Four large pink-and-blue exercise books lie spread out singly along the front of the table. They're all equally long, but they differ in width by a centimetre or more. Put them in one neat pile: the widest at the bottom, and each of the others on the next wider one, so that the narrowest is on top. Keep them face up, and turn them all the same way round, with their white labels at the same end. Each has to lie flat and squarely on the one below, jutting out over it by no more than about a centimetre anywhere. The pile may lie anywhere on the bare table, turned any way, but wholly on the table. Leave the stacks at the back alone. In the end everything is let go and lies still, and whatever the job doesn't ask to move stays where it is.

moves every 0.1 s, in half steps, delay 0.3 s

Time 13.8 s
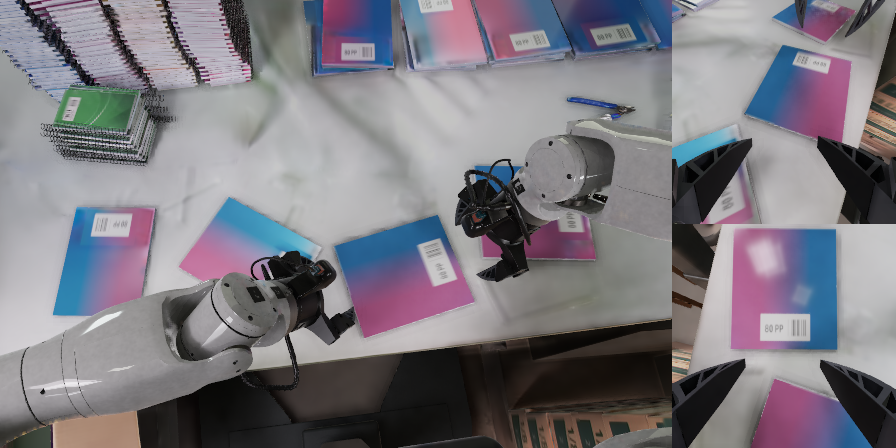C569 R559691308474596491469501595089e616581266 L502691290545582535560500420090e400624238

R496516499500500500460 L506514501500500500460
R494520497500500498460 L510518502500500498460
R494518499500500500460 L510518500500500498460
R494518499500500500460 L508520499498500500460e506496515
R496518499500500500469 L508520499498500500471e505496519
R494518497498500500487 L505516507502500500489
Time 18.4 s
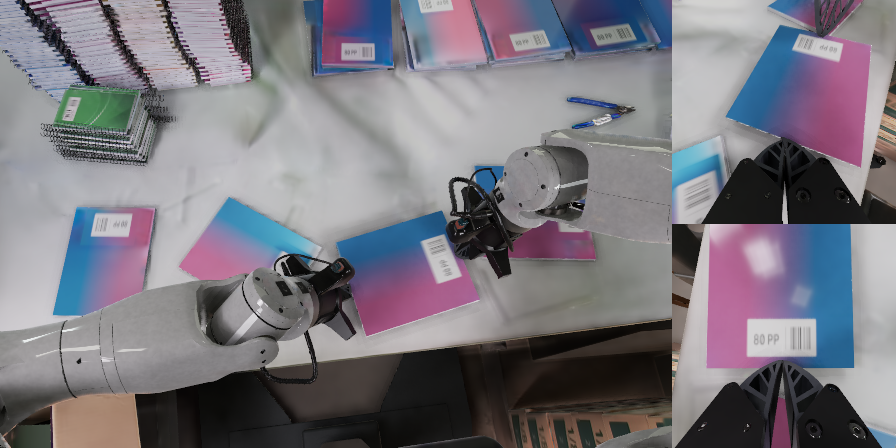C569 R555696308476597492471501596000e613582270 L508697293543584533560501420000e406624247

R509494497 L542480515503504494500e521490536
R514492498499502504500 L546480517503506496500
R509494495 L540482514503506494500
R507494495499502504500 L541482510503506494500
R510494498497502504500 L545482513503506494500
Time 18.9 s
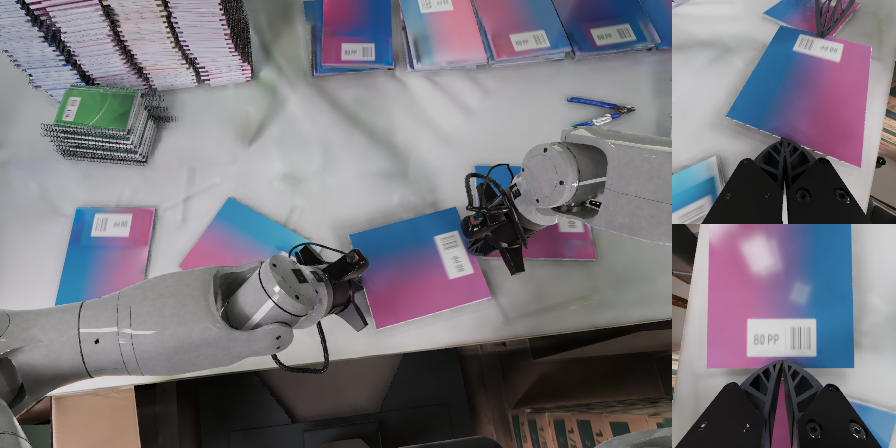C569 R561695309476597493474501597000e615582267 L513696296544584532558501419000e410624253

R514494500497504504500 L548482514501506494500e529490533
R508494499 L543482511501506494500e524486530
R507494497499502506500 L543482511503506494500
R510496498 L545484511501506494500
R514496498499502504500 L549484510501506494500
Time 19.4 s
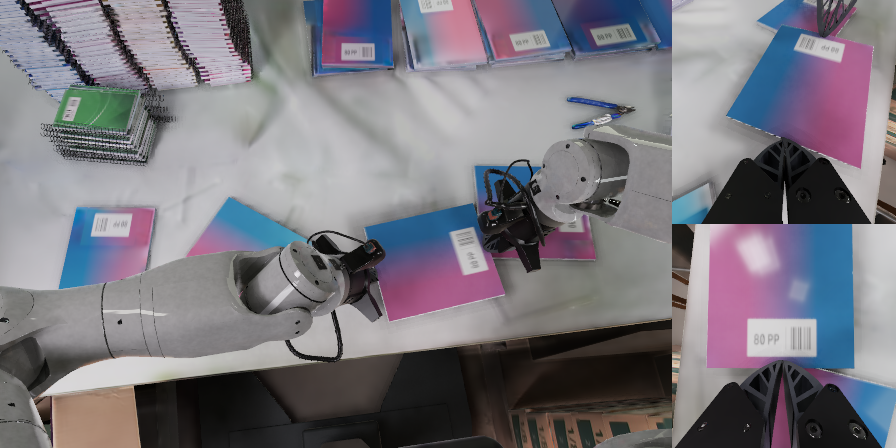C569 R567695310476597494478501598000e618583263 L519696299545584531555501417000e415623258

R508496499 L543482509501506494500
R508496499499502504500 L543482509501506494500e524486526
R510496500499502504500 L545482513503506494500e528482529
R512496500499504504500 L548482514503506494500
R506496499 L543484509501506494500
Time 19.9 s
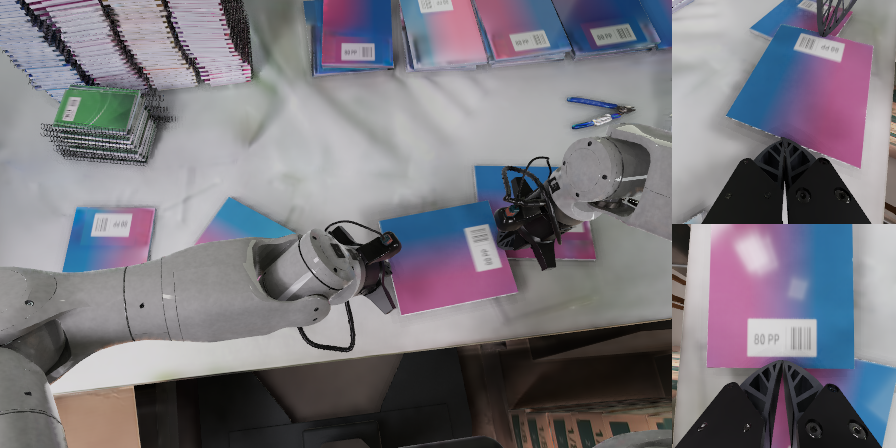C569 R573695311475597495481500598000e620583260 L525696302546584529552501415000e420622263

R508496499 L544484505501506494500
R510494500499502506500 L545484507501506494500
R514496500499504504500 L549484508501508494500
R508496501 L543484507501506494500e527486522
R506496501499502504500 L543486507501506494500e529484523
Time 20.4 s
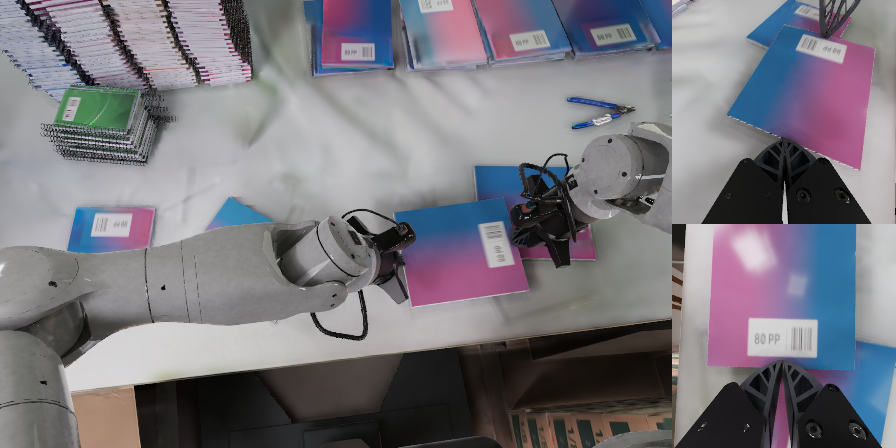C569 R580694313475597496484500599000e621584258 L530695305547584528550501413000e425620267

R510496502 L545486509501506494500
R514496502499502504500 L549484510501506494500
R508496501 L546484505501506494500
R508496501499502504500 L544484505501506494500
R510496502499502506500 L546486505501508494500
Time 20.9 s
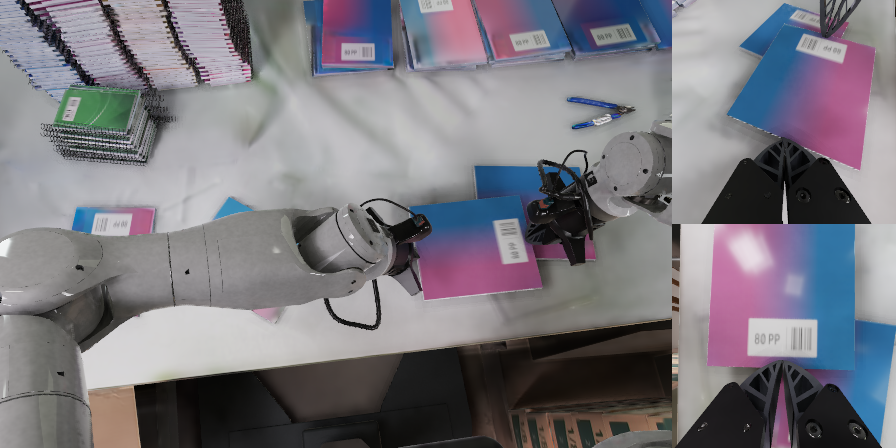C569 R586694314475597496488500599000e623585256 L536696308548584526547501412000e431618271

R512496502499504506500 L550486506501508494500
R506498501 L544486505501506496500
R508498501499502504500 L544484503501506496500e530486515
R510496502499502504500 L546484503501506494500e532484515
R514496502499504504500 L550484506501508494500
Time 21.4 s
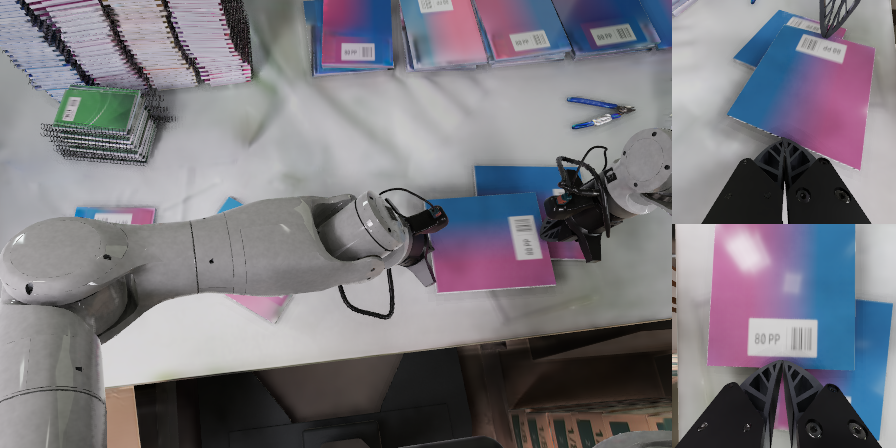C569 R592694315475597497491500600000e623585254 L542695311549583525543501410000e437617274

R506496503 L544486503501506494500
R507496505499502504500 L544486503501506494500
R508496503499502504500 L544488503501506494500
R510498504499502504500 L546486503501506494500
R508498501499502504500 L544486503499506494500
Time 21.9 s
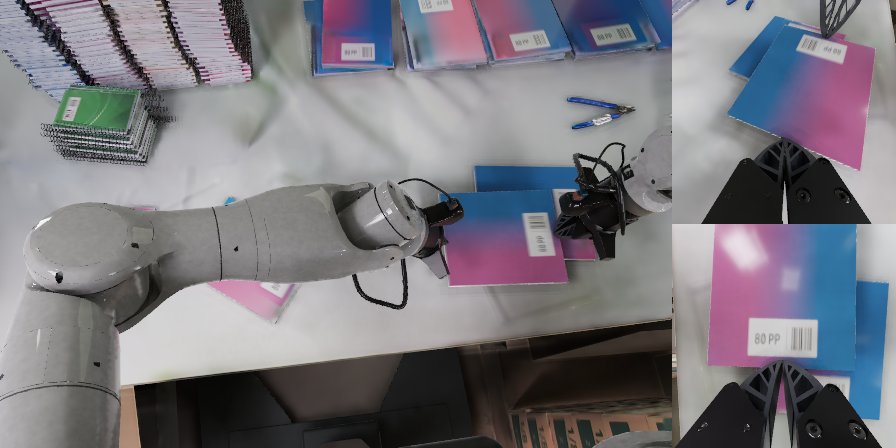C569 R598694316475597498494501600000e624586253 L548695314550584523540501408000e443615277

L535486497499506494500
R496498499 L533486497501504496500
R500498502501502504500 L535488497501504496500
R502498502 L539488498501506494500
R500498502 L537488498499506494500
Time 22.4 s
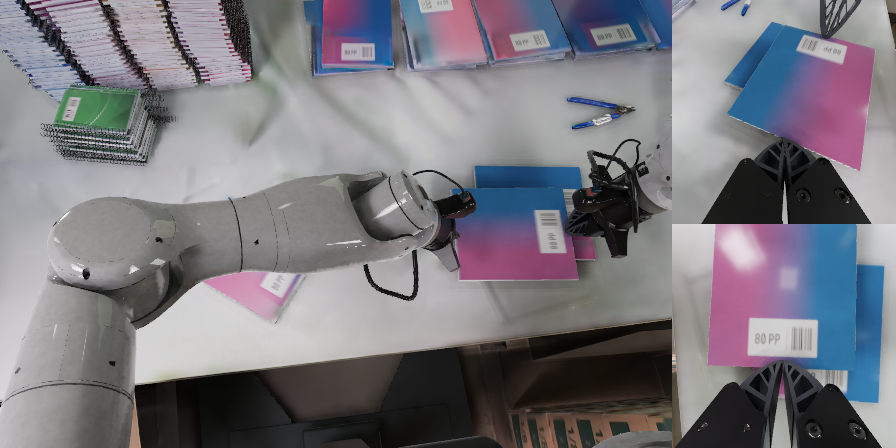C569 R603694317475597498497501600000e624586253 L553695316551583522538501407000e448614278

R498498502 L535488497499504494500
R498498500499502504500 L535486495501504494500
R496496501 L533486493501506496500
R492496501 L528488490499504496500
R492498501 L528486492499504494500
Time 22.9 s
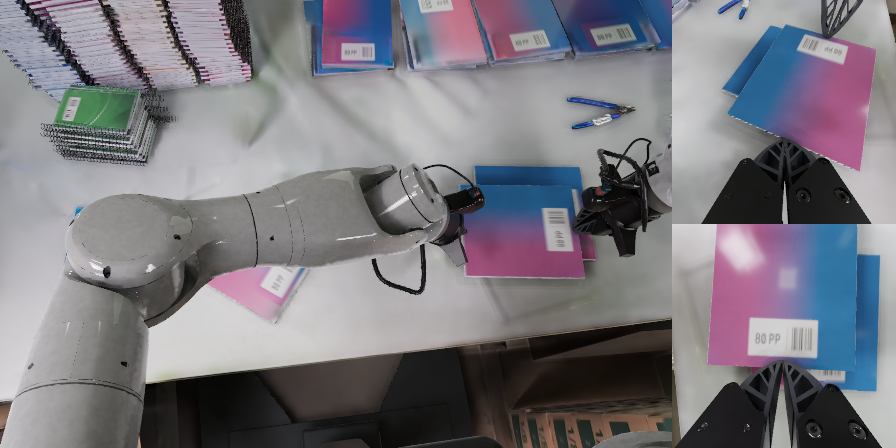C569 R606694318475597500499500600000e624586253 L556695318551583521536501407000e452614278

R492498501 L528488492499504494500
R494498501 L529488494501504494500
R491496503 L529488494501504496500
R491496503499500504500 L528488492499504496500
R491496503 L528488492499504496500
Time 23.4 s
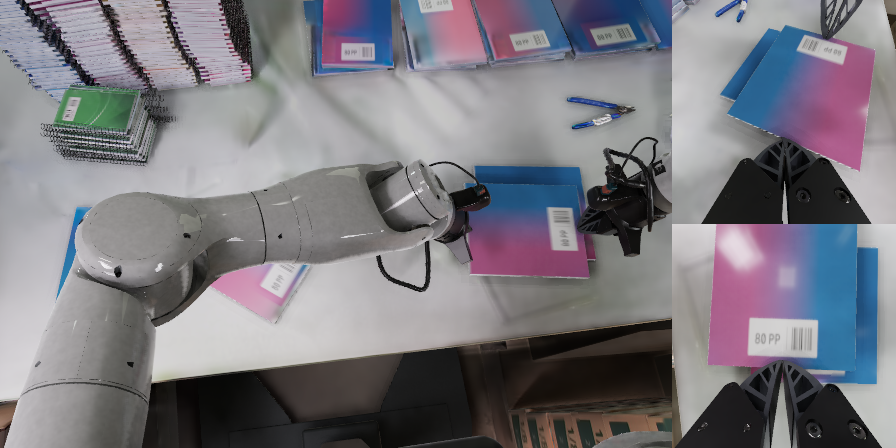C569 R608694318474597500500500600000e624586253 L558695319552583520535501406000e455613278

R491498503 L528490492499504496500
R491498503 L528490492501504494500
R491496503501500504500 L528488492501504494500
R491496503 L528488492499504496500
R491496503 L528490490499504496500
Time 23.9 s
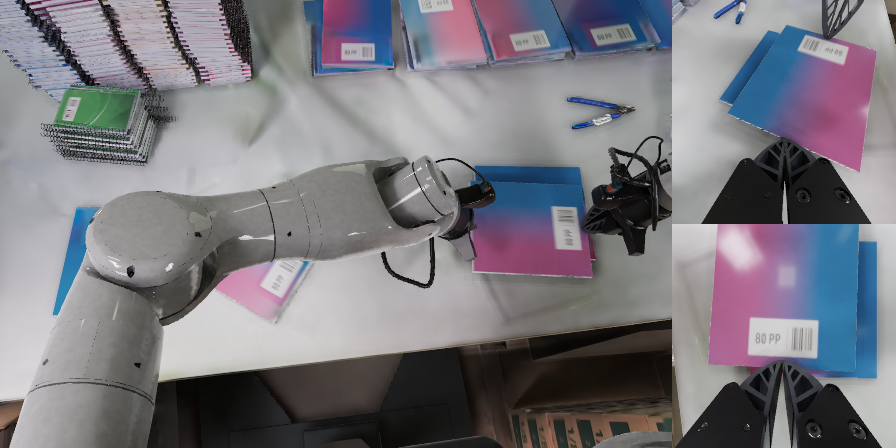C569 R610694318474597499501501600000e624586253 L560695320551583520534501406000e457613279

R493496503 L528488490499504496500
R490496502 L526490490499504494500
R488496502 L524488490499504494500
R486496502 L520490489
R486498502 L520490487
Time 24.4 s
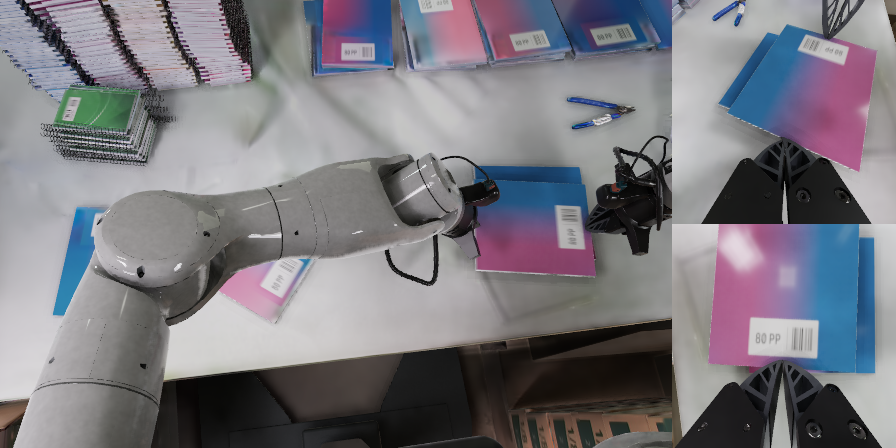C569 R611694318474597500502500600000e624587253 L562695321552583520533501406000e459613279

R484498501 L520488489
R484496501 L520488489
R485496504 L520488489
R485496504 L520488489
R486496502 L520488489
R484496501 L520488489
R484496501 L520490489
R486496502 L520490489
R486496502 L520488489
R484496501 L520488489
R485498506 L522490491
R488498510 L523490495
R489500519 L526490502
R490500523 L527490506501502496500
R492500525 L527490506
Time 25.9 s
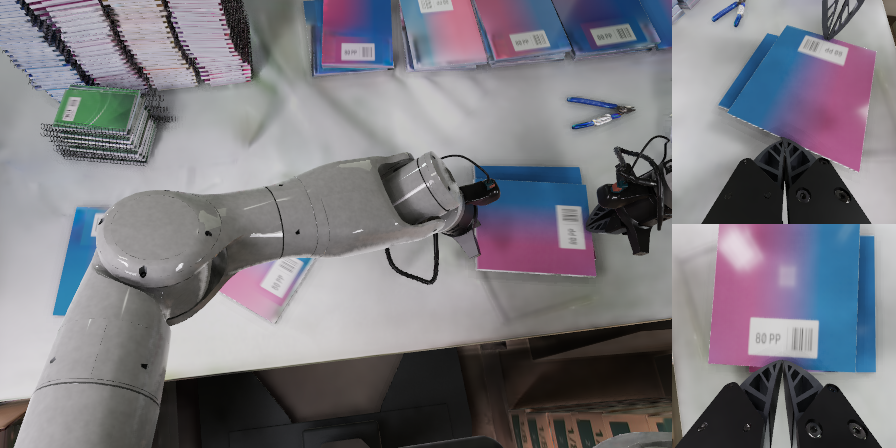C569 R612695319474597500502501600000e624587254 L562695321552583519533501406000e460613279

R492500525 L528490504499500496500
R492500525500496502500 L527492506
R492500525 L527492506
R492500525 L527492506
R492502523 L527494506501502494500
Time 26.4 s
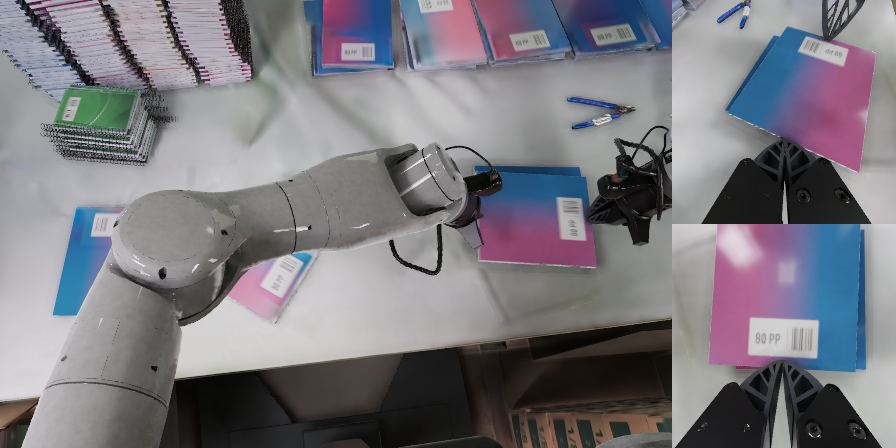C569 R613695323474597500502501600000e621587259 L563695326551583520534501406000e463612279

R490502523501496504500 L527494506
R490504523501496504500 L526496504
R491510521 L525502498499500496500
R488514514 L525508494
R487512508 L522510489
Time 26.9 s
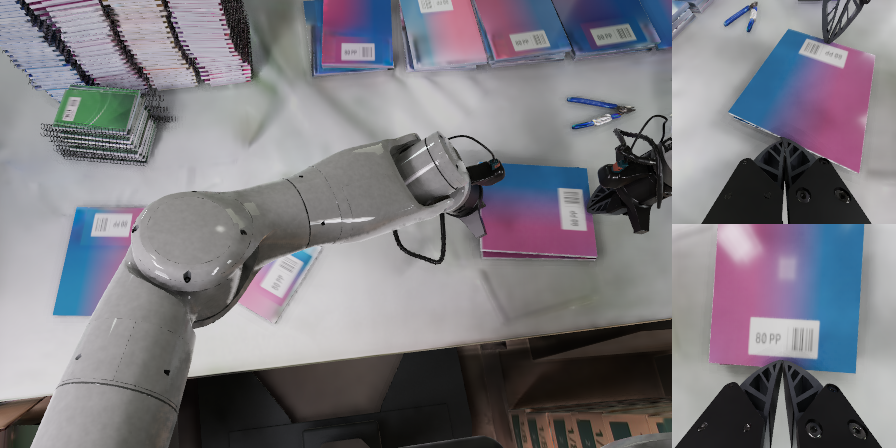C569 R615697328474597499500501600000e617588265 L565696330552583521535502406000e467612278

R485508506 L520506487
R493504507 L512502486
R501502506 L504502486
R507500505 L496500489
R514500502 L487500492
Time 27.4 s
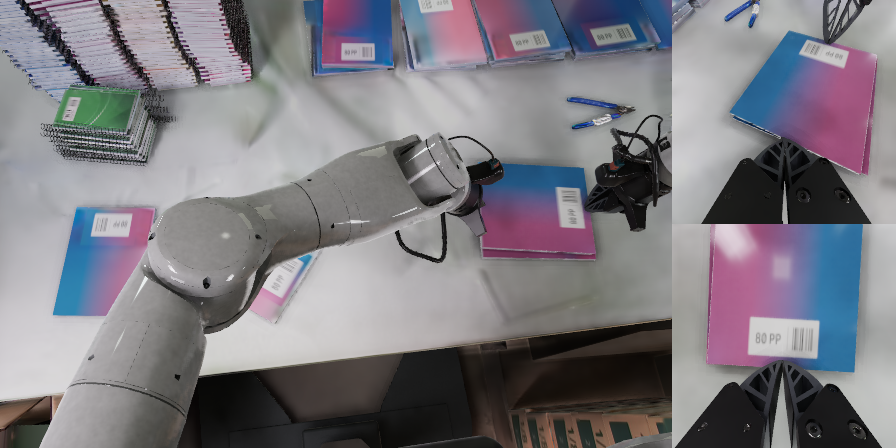C569 R615699330474596499500501600000e615590268 L566699331552583521536502407000e470614277

R520498501 L482498497
R520498499 L480496501
R510498500 L490496500e484508500
R506498499 L494494499e486510498
R508498499 L497494495
